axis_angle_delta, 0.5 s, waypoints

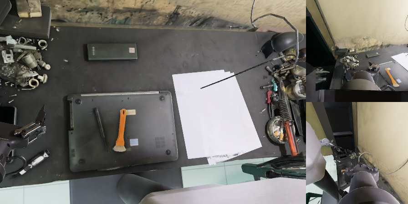R 301 -220 446, 36 79 -50, 91 -42 0, 3. L 290 332 230, 77 -22 -60, -27 -96 0, 89. Camera 154 201 846, 19 -26 -95, -10 -96 25

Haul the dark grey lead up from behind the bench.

right position: -6.7 0.6 -2.6; rotation: -0.21 -0.95 -0.22 0.2; gripper: 0.0
